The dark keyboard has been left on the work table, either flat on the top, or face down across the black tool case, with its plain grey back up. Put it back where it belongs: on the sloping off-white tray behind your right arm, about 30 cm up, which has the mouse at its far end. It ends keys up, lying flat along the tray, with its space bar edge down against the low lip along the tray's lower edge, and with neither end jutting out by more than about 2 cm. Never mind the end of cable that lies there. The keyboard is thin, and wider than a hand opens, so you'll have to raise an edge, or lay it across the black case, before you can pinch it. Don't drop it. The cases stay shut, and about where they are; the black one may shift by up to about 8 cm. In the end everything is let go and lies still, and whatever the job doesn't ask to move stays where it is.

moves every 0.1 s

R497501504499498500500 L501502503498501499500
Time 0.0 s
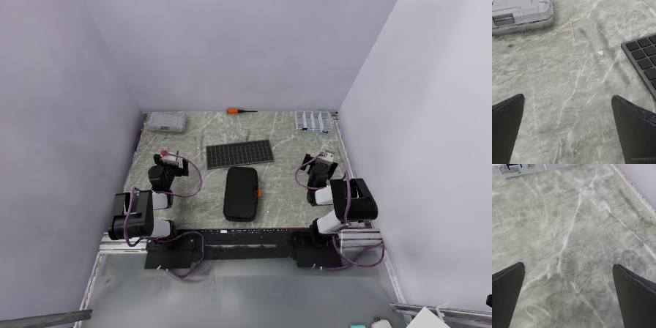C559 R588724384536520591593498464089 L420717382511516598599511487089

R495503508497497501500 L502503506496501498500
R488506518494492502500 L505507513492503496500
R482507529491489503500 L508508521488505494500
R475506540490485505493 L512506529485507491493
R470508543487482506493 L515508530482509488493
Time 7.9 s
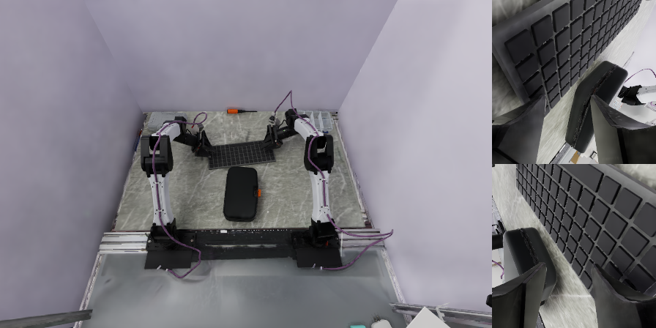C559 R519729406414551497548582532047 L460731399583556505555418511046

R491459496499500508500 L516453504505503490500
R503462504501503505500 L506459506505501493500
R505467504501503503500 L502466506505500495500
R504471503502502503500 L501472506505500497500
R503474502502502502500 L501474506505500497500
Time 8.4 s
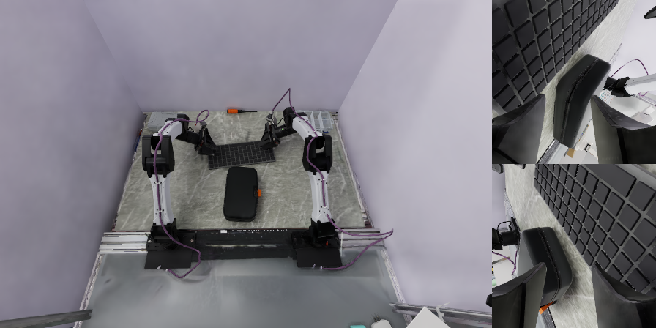C559 R517725405412548495544584531047 L463725398586552502551415511046

R504476502502502502500 L500475507506500498500
R504477502502502502500 L500475508506500498500
R504477502502502502500 L500476508507500498500
R503478503502502502500 L500478507506500498500
R503483503502502501500 L500484504505500498500
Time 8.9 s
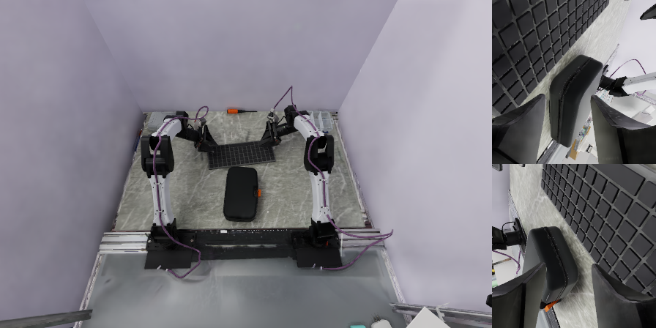C559 R518720405412547497543585531047 L463720400586550505550414507046

R501491502 L500493502
L499502500
R499506499 L499506500
R499507499 L499507500
R499507499 L499507500
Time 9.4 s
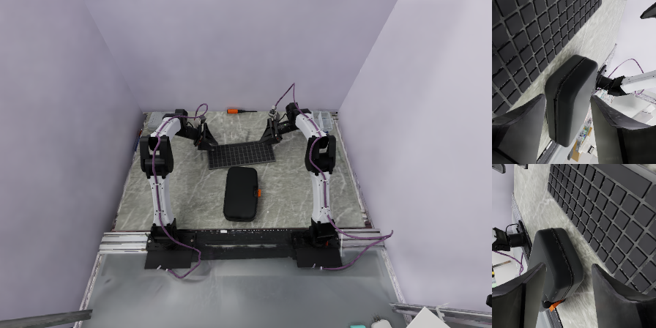C559 R518717406411546498543585532047 L463717400587549506549413506046

R499507499 L499506500
R500507499 L499506500
R500507500 L499506499
R501507500 L499506499
R500507500 L500506499
R500507499 L500506499
R500507499 L500506499
R501506499 L500506498
R501505499 L500506498
R501504500 L500505498
R500504499 L500505498
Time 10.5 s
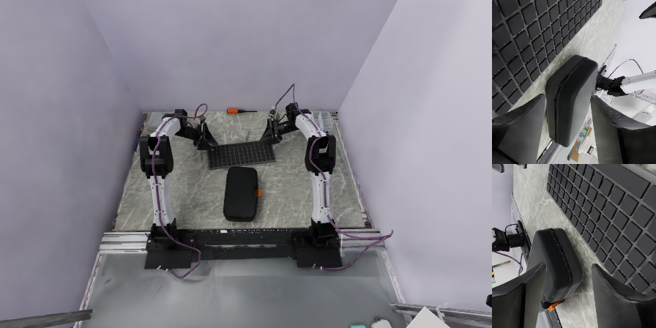C559 R518717406411546498543585532047 L463718400587549506549413506046

R500504499 L500505499
R500504499 L500504499
R501503500
R501503501
R501502500
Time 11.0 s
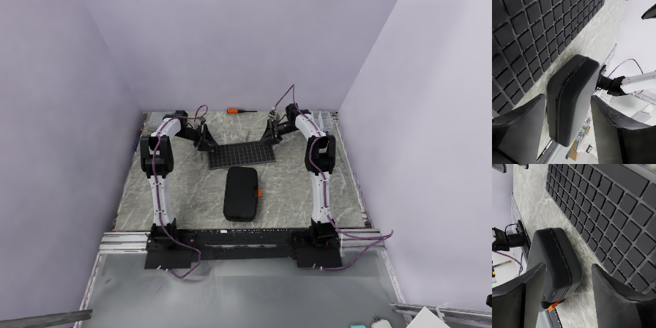C559 R518718406411546498543585531047 L463719400587549505549413507046

R500501500
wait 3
R503501502501501497500 L498501500500499503500
R506503503501502495500 L496503500499499506500
R514509506502504488500 L490509500499498513500
R520513508503506482500 L485514501498497520500
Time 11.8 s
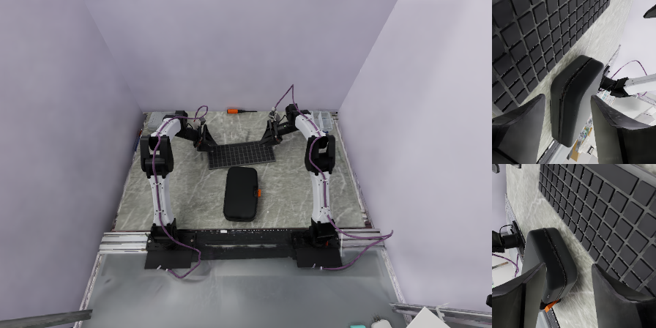C559 R519720406413549498546583531047 L463720400586551505551414507046

R527516511504508477500 L481518502498497525500
R531516512504509474500 L479518502498497529500
R534514512505510473500 L478516503499497530500
R535512512505510472500 L477515505499496531500
R533509512506510473500 L479514505500496530500
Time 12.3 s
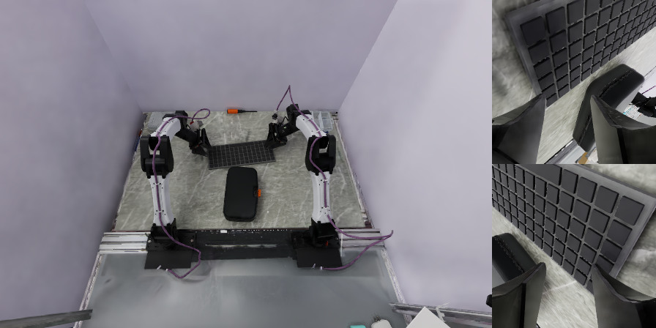C559 R529731410432573507572564528047 L454730399565576505575435512046

R531506512507510474500 L483513505500497528500
R524503510506508480500 L489511505500497522500
R516500510507506486500 L493509506501497516500
R510498510507504492500 L497509507501497510500
R504498509507503495500 L499511507501498507500
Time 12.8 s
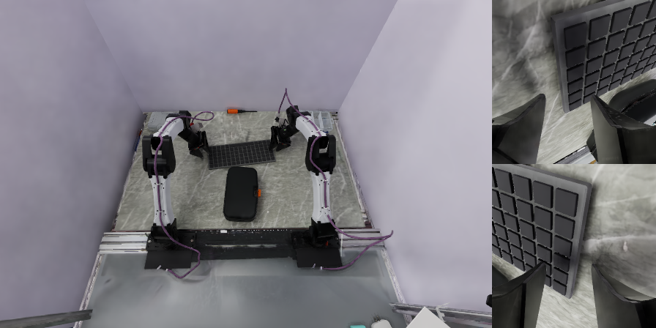C559 R536738411448585511584549523047 L450736399550587504586450514046

R501498507506502497500 L503513506501498505500
R500501507506502497500 L505515505501498504500
R498502507505501497500 L507512504500498503500
R496502506505501497500 L509509503500498503500
R493502506505500497500 L510506504500498503500
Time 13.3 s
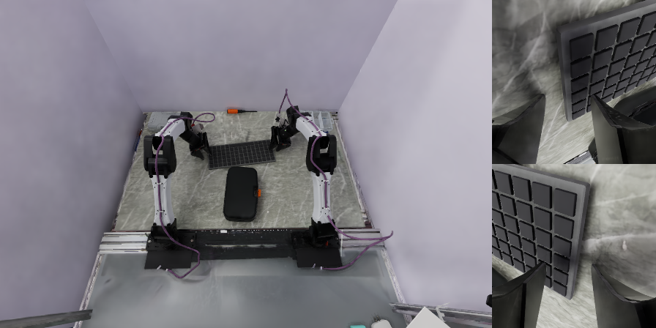C559 R536738411448585513585549522046 L451738399549587504586451514046

R490502505505500497500 L512504505500498503500
R488501505505500497500 L513503504500499503500
R486501504505499497500 L513503504500498503500
R486501502504499498500 L512502506
R486501500 L511501506501499502500
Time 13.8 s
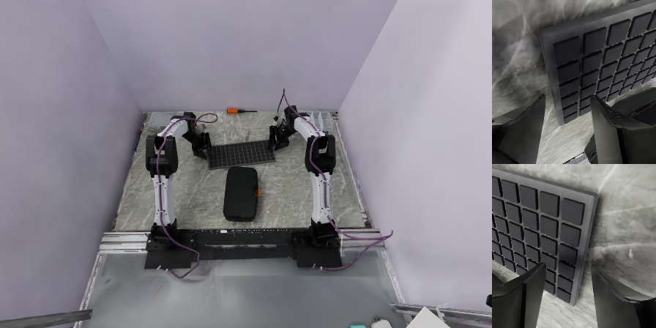C559 R533738412449585515585547524046 L454739399549587504586451514046

R481499495500498502500 L516499506501500499500
R476498490498497505500 L521497507502500496500
R468496486497495508500 L529494507502501493500
R465494483496494510500 L534492507503502490500
R462493481495494511500 L535491507503502489500
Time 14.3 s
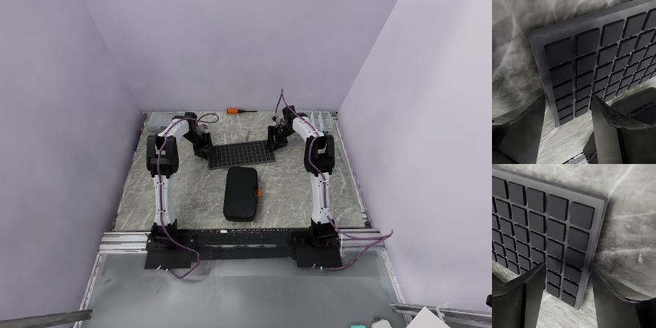C559 R532738412449585515585547524047 L455739399549587504586451514046

R457493479494493513500 L540489507503503488500
R453492477494492515500 L543488507503503486500
R451491475493492516500 L546487507504503485500
R448491474493491517500 L548486507504503484500
R446490473492491518500 L550486507504504483500
R445490472492491518500 L551485507504504483500
R442489471492490519500 L553485507504504482500
R440489470491490520500 L555484507504504481500
R438488469491490520500 L556483507504504481500
R438488469491490520500 L556484507504505481500
R438488469491490520500 L556483507504505481500
R439489469491490520500 L556483507504505481500
R439488469491489520500 L556483507504505481500
R439489469491489520500 L556483507504505481500
R439488469491489520500 L555483508504505481500
R439489469491489520500 L555484507504505481500
R439488469491489520500 L556483507504505481500
R438486470491489520500 L556481507504505481500
R438484470491489520500 L556479507504505481500
R438478470492489521500 L556474507505505480500
R438478470492489521500 L556474507505505480500
R438478470492489521500 L556474507505505480500
R438478470492489521500 L556474507504505480500
R438478470492489521500 L556474507504505480500
R438478470492489521500 L556474507505505480500
R438478470492489521500 L556474507505505480500
R438478470492489521500 L556474508505505480500
R438478470492489521500 L556474507504505480500
R438478470492489521500 L556474507504505480500
R438478470492489521500 L556474507505505480500
R438478470492489521500 L556474508505505480500
R438478470492489521500 L556474507504505480500
R438478470492489521500 L556474507504505480500
R500500500500500500500 L500500500500500500500
hold
R498499499 L501499500
R497499499 L503499499
R494498497499499502500 L506498500
R491497496499498503500 L509497500500501498500
R484496493498497505500 L515495502501501495500
R477494490498496507500 L520493504502501493500
R470492487497495510500 L526491505502502491500
R463490484496494512500 L533488506503502489500
R459486483496493513500 L536484507503502488500
R456482482496492515500 L539480508504503487500
R455475482496492515500 L540474508504503486500
R455469483497492516500 L540468508504502486500
R455463483497492516500 L540462508504502485500
R454457484498492516500 L541456508505502485500
R454451485498492517500 L541452508505502485500
R453447488500492517500 L542449509505502484500
R452448490501492518500 L542449509506502484500
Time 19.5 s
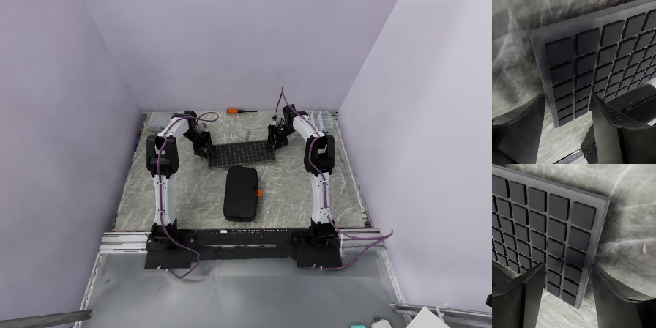C559 R532735411449585513585547523047 L455736399549587503586451515047

R452450490501492518500 L542450508506502484500
R452455488501492518500 L542455507506502484500
R452457488501492518500 L542457507506502484500
R453459488501492518500 L542457508506502484500
R453459489501492518500 L542457508506502484500
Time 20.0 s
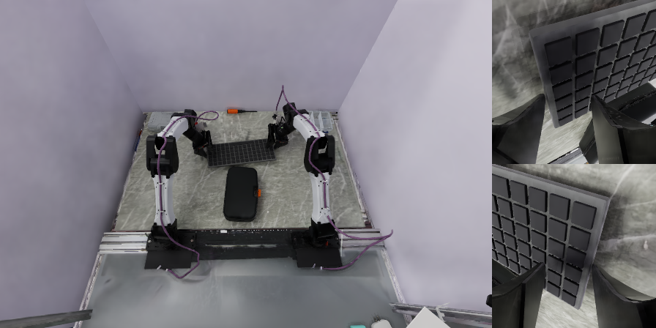C559 R532734411449585513585547523047 L455735399549587502586451515047

R453459489501492518500 L542457508506502484500
R453459489502492518500 L542458508506502484500
R452459489502492518500 L542459508506502484500
R452460489502492518500 L542459508506502484500
R452456489502492518500 L542456508506502484500
R452453489502492518500 L542452507506502484500
R452444488502492518500 L542444506506503484500
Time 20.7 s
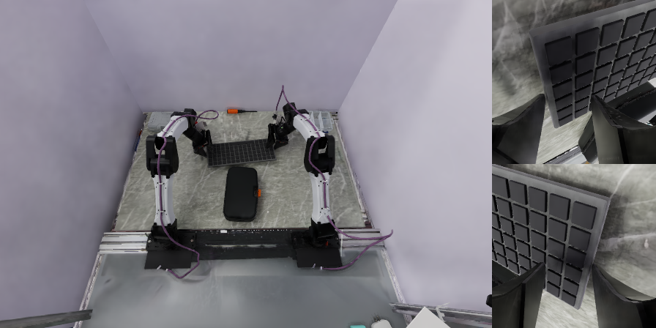C559 R532733411449585513585547523047 L455733399549587502586451515047

R452444488502492518500 L542446506507503484500
R452446488502492518500 L542449506507503484500
R452442486502492518500 L542446505507503484500
R452445486502492518500 L542446505507503484500
R452446487502492518500 L542447506507503484500
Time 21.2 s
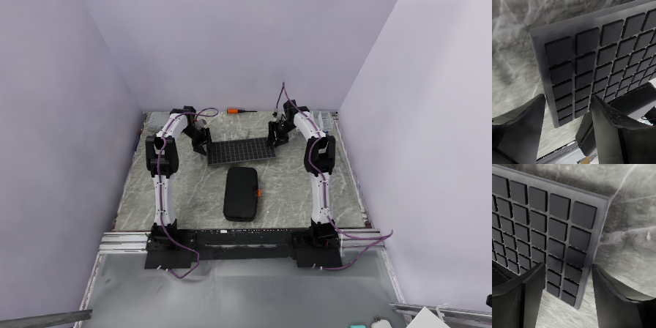C559 R532729411449585513585547523047 L455730399549587501586451515047

R452438485502493518500 L542440505507503484500
R453440485502493518500 L542443504507503484500
R452443485502493518500 L543446504507503484500
R452448485502492518500 L543453504507503484500
R452438484502493518500 L543444503507503483500
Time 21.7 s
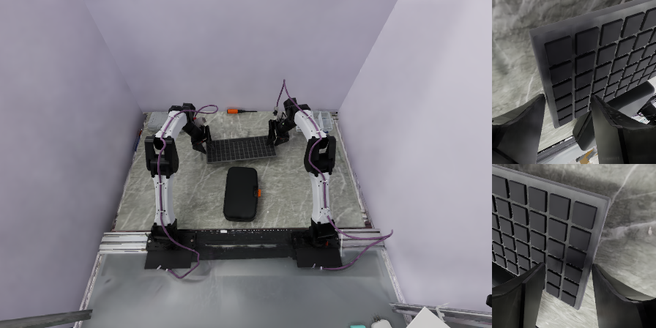C559 R532726411449585512585547523047 L455726400549587501586452515047

R452438484502493518500 L543444503508503483500
R452440485503493518500 L543446504508503483500
R452448484502492518500 L543453503507503484500
R453442480501493518500 L542445499507503483500
R453442481502493519500 L542445499507503483500
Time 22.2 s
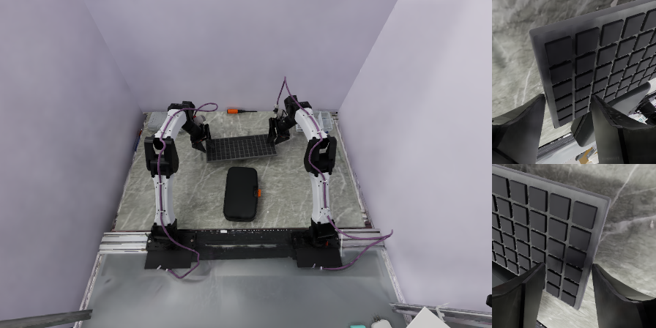C559 R532723411449585512585547523048 L455723400549587501586452516047

R452444482502493519500 L543447499507503483500
R453447483503493519500 L543449500508503483500
R453447483503493519500 L543449501508503483500
R453447484503493519500 L543450501508503483500
R453447484503493519500 L543449501508503483500
R453447484503493519500 L543450502508503483500
R452447484503493519500 L543450502508503483500
R453447484503493519500 L543450502509503483500
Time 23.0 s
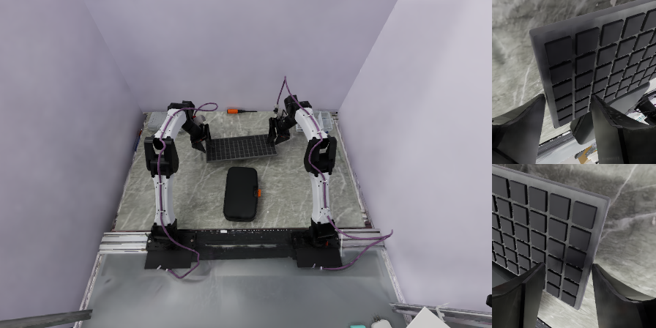C559 R532722410449586512585547522048 L455722399549587500586452516047

R453447484504492519500 L543450502509503483500
R453447484504492519500 L543450502509503483500
R453447484503492519500 L543451502509503483500
R453447484503492519500 L543451502509503483500
R500500500500500500500 L500500500500500500500
hold
R498499500 L502499500
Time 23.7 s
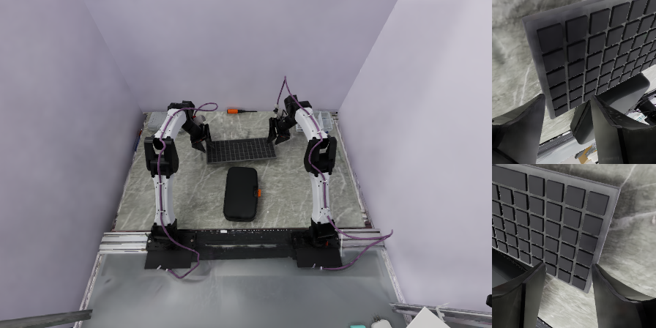C559 R532722410450586511585547522047 L455722399549587500586452516047

R497498499 L503498500
R496498499 L504498500
R497498499 L503498500
R497498499 L504498500
R497497500 L503499501
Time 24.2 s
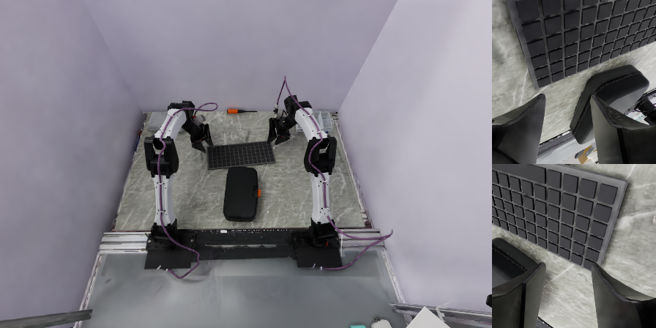C559 R532723410450586511585547522047 L455722399549587500586451516046

R497497500 L502499500
R497496501 L502499500
R498497501 L502499500
R499497501
R500497501
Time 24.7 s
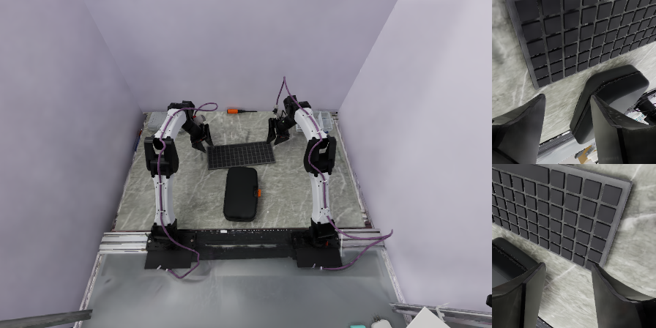C559 R531722410449585511585548522047 L455722399549587500586451516046

R500497501
R500497501
R500497501
R500497501
R501497501
R500497501
R500497501
R500497501
R500497501
R500498501
R500497501
R501500501501501499500 L499501501501500502540
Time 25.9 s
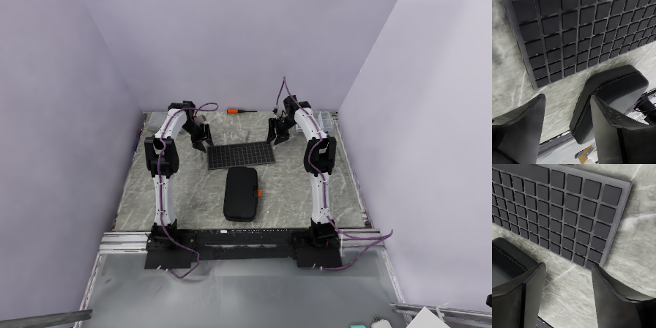C559 R531722410449585511585548522047 L456722399549587500586451516046

R502502501502501497500 L498504501501500503540
R503508502503502494509 L496510502503500507525
R505513501504503491509 L494516502504500511500
R507519500505504487517 L492520503505500515490
R508521502506505485511 L491518506507500517493
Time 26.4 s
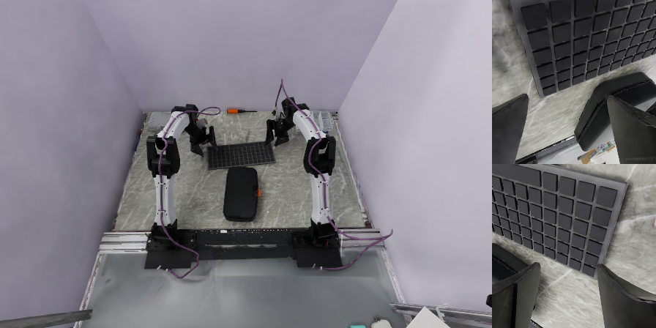C559 R531725410452587513587544522057 L456727398545589499588456515080

R509521504507505486513 L490515509509500516492
R509521506507505487506 L489514509509499515500
R509521506506504490505 L490511509508499511500
R508520506505504492500 L491508510507499509500
R506519505504503494500 L494505510507499506500
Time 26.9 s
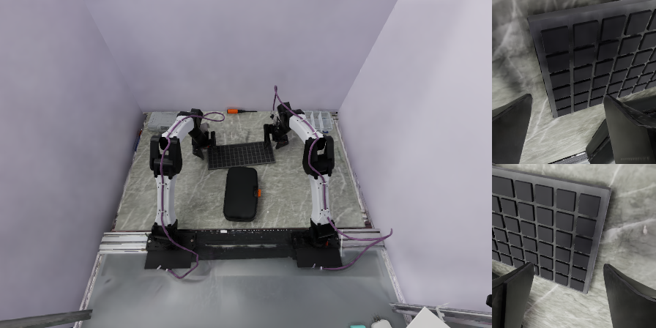C559 R531733410463591519592533521071 L455736399533594502593467513073

R505518503503502495500 L495507509506499505500
R502515502502502496500 L498507505505499504500
R501513501502501497500 L500504506504499504500
R498511499501501497500 L503501506504500503500
R497510497500501497500 L505500507504500503500
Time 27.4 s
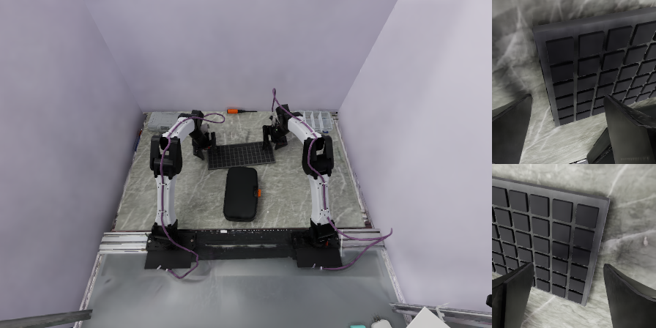C559 R530736411463591521592532521071 L455739399532595504594468514073

R494508496500501497500 L509500507504501502500
R493507496499501497500 L512499507504501502500
R491507494499500499500 L514498507503501500500
R489506493498500500500 L515497508503500498500
R485505492498499503500 L517495509504500495500
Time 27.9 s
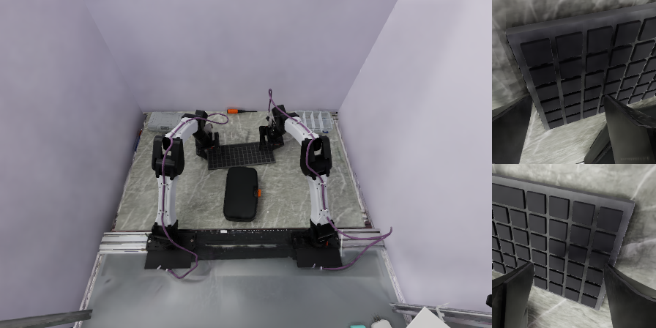C559 R526736410463590521592533522071 L459739399532595505594468512073

R482504491497498505500 L522494510504501492500
R480502490497497507500 L527491510505502490500
R480501490497496507500 L532489510505503488500
R484498492498497506500 L529485509504503489500
R488495495499498505500 L525482508504502490500
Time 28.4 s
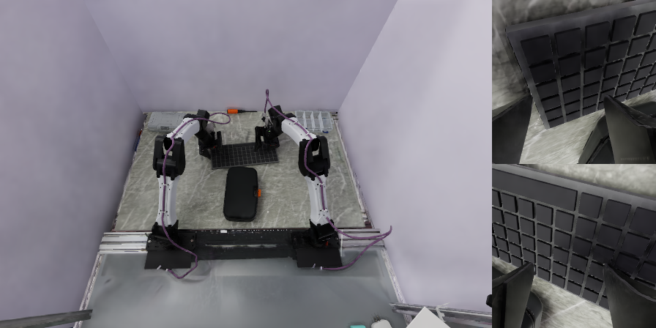C559 R519734407455588517588540524071 L463738400537593506592463511073

R493490498500499503500 L520478508504501492500
R496485500 L518474509504501493500
R498481502502500502500 L517469509505501493500
R498476502 L516465509505501493500
R498476501 L513467507505501495500
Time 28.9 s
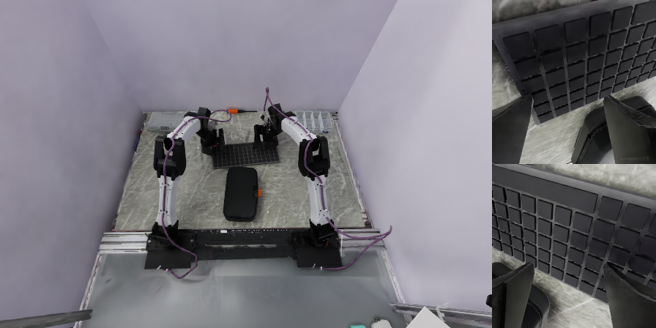C559 R517731408453586518587543525071 L467734401542590507590457509073

R499474501502500501500 L506468505504501497500
R499478501 L502470505504500498500
R500483498 L501472504504500499500
R501488498 L500476504503500499500
R501491498 L500478504503500500500
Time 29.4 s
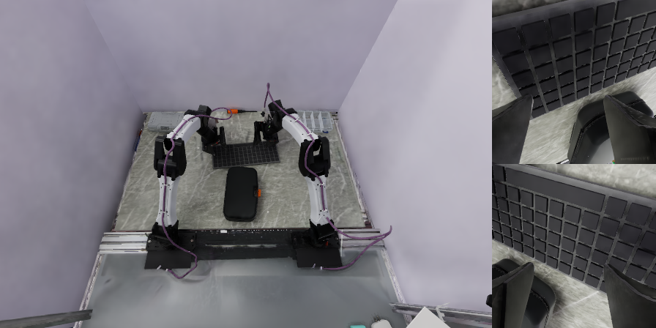C559 R517726409452586519587543525071 L468730401544590507589456509073

R500492498 L500478505504500499500
R500492499 L500481505504500500500
R500492499 L500483504504500500500
R500492499 L500483504504500500500
R500493499 L500486504504500500500
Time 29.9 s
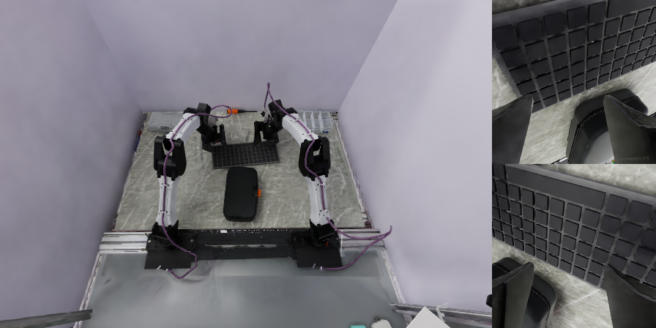C559 R517726408452586518587543525071 L469727402544589509589455508073

R500494500 L499490502
R500496500 L499496501
hold
L499504500
R500502499 L499504500
R500502500 L499505500
R500502500 L499504500
R500502500 L499504500
R500502500 L499504500
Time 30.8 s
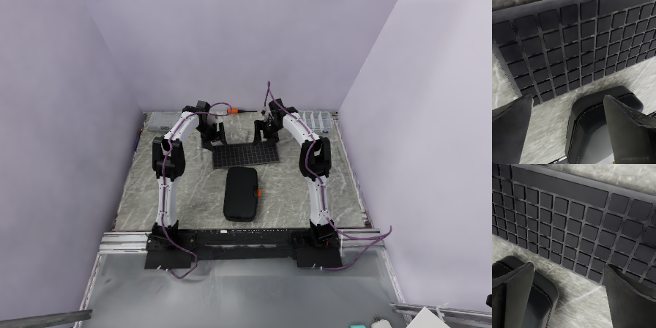C559 R517724408452585519587543526071 L469724403544589511589455507073

R500502500 L499504500
R500502500 L500504500
R501502500 L500504500
L500504500
R501502500 L500503500
L500503500
L500503500
R501502500 L500503500
L500503500
R506503501 L498505500
R512505502500501499500 L495506499498499501500
R526509504499502497500 L489510499497499503495
R538513505498502495500 L482514498496499505495
R550517506497503493494 L477518498495499506493
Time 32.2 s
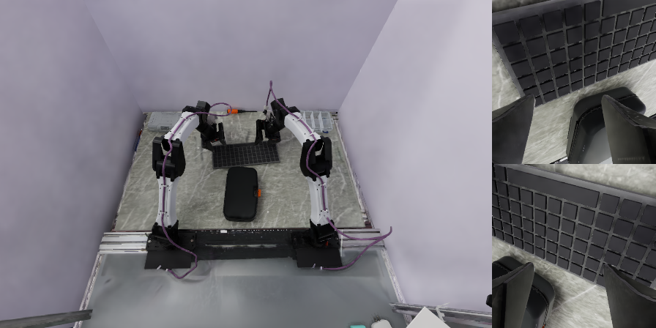C559 R521724410453586520587543524070 L468725402542590510590457508068

R557521505496503492494 L474521496495499507500
R545520502496501492495 L475518497495499506500
R539524499496500492500 L475518497496499505500
R536528499495499492500 L476521495495499505500
R528532498495499493500 L481526494495500505500
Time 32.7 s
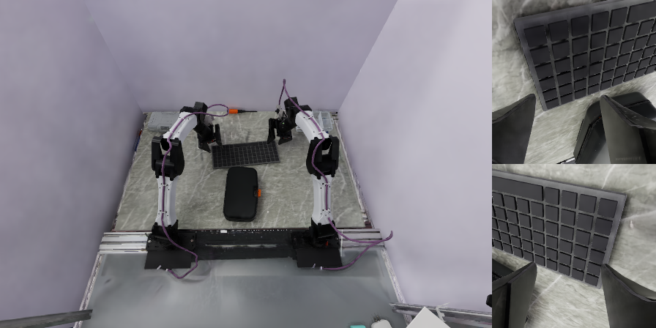C559 R535725413458588522590538520065 L462728403538592510592462510066

R522537497495499494500 L484531493494500504500
R516541497495499495500 L489533494495500503500
R511544496495499495500 L492533497496500502500
R507544497496499496500 L494530499
R506541497497499496500 L495526500
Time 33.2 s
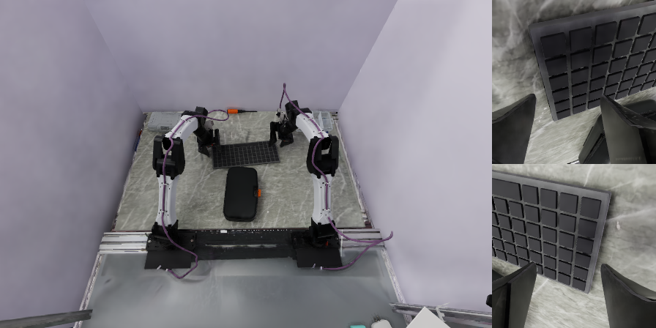C559 R538731412460589520591537519065 L461736402535593506593464511066

R505535498497499497500 L496521500
R504529499498499497500 L498517499
R502525499498500497500 L500514499
R500524497497500497500 L501512499
R498523495496500497500 L502511498
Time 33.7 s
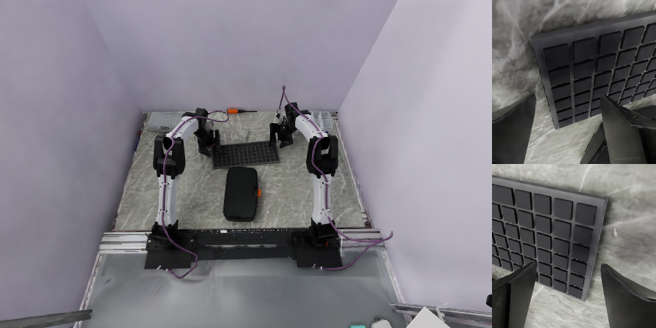C559 R537734413460589521591536520065 L461738402535593507593464511066

R495522494496499497500 L505510498
R491521493496499498500 L510507499499500499500
R489520492495499499500 L514504500499500498500
R486518491494499502500 L517501501500501495500
R485517490494499503500 L518500502500501494500
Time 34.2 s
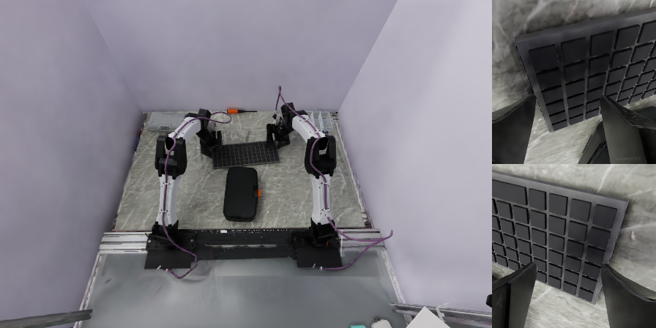C559 R533734411459589520590537522065 L463738402535593506593465510066

R486517490494499504500 L518499503500501493500
R487517490493498505500 L520498503500501491500
R487517490493498505500 L523497504501501490500
R488517491493498505500 L525496504501502489500
R488517491493498504500 L528495504501502488500
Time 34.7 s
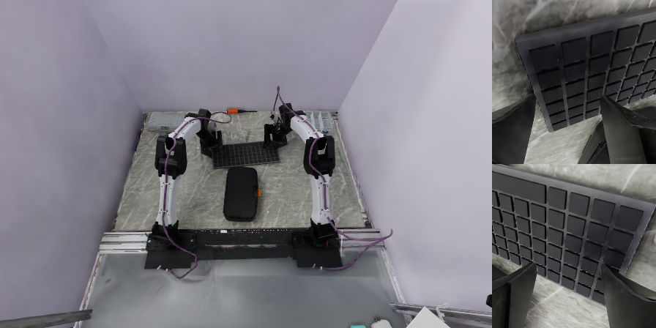C559 R530733410455587517588541523065 L464738402535593506593464511066

R489517491494498504500 L528495504501502488500
R490516492494498503500 L528495504501502488500
R491515492494499503500 L528494504501502489500
R493515493495499502500 L525495503501502489500
R495516494495500502500 L523495503501502490500
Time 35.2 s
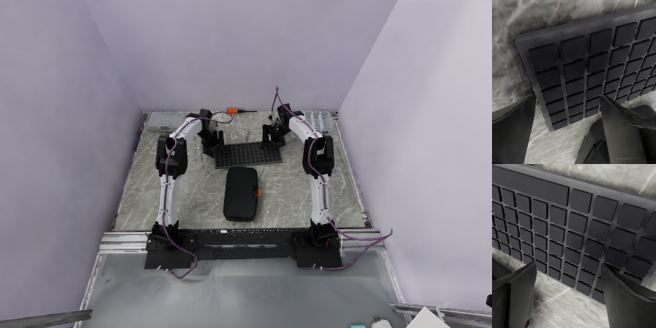C559 R527733409451586515586545523065 L467738402539592506591461510066

R496516494495500501500 L522495503501502491500
R497516495495500501500 L520495503501501491500
R498517495495499501500 L519495503501501491500
R498517495496499501500 L519495503501501491500
R498516495496499500500 L518496502501502492500
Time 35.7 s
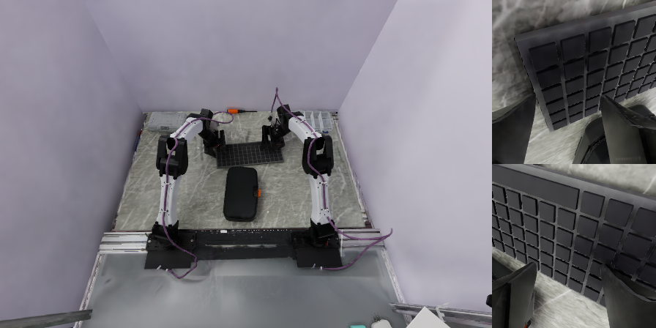C559 R526734408451586513586546522065 L469738403542591507590458509066

R499511497 L513496501500501494500
R499507497 L509497501500501496500
R499507497 L509497501500501496500
R500504498499500499500 L508497501500501497500
R500500499500501497500 L506498501
